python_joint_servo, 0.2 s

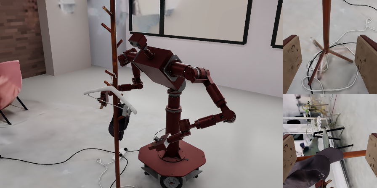R joints 117 -80 -61 -100 90 66 1, 532 -331 784, 74 62 -27, -16 -23 -96, 57. L joints 34 40 -30 -102 -90 15 59, 495 267 651, 35 -76 -55, -90 -44 4, 42. Base. Camera 1534 1405 1600, -60 -72 -34, -77 64 0
right.servo_j([2.049, -1.405, -1.071, -1.749, 1.578, 1.155, 0.016])
right.gripper.move(0.057)
left.servo_j([0.586, 0.704, -0.520, -1.772, -1.574, 0.267, 1.022])
left.gripper.move(0.042)
base.move(0.000, 0.000, 0.000)

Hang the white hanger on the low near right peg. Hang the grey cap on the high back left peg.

right.servo_j([2.054, -1.510, -1.095, -1.813, 1.589, 1.095, 0.061])
right.gripper.move(0.056)
left.servo_j([0.547, 0.762, -0.628, -1.701, -1.823, 0.434, 1.323])
left.gripper.move(0.041)
